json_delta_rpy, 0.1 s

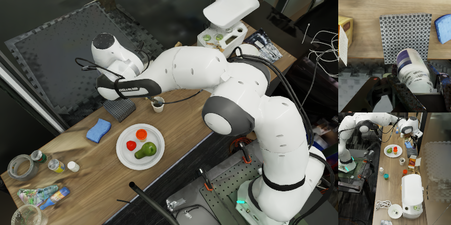R 676 312 151, 14 7 -99, -22 97 4, 47. Camera 55 379 1046, 40 -23 -89, -50 -87 -1

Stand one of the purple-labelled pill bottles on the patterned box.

{"arm": {"position": {"x": 0.1, "y": 0.4, "z": -4.1}, "rotation": {"roll": 0.0, "pitch": 0.2, "yaw": -0.1}, "grip": 0.08}}
